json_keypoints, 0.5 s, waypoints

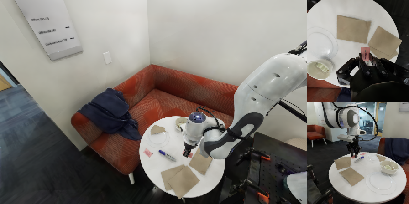R 517 95 105, -1 -2 -100, -7 100 -2, 33. Camera 455 499 867, 45 -60 -66, -82 -57 -4
{"arm": {"points": [517.4, 97.2, 225.2, 518.7, 68.4, 105.7, 514.9, 121.7, 104.8]}}

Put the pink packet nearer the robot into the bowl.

{"arm": {"points": [621.9, -86.4, 248.3, 621.6, -95.9, 128.2, 621.2, -75.5, 128.3]}}
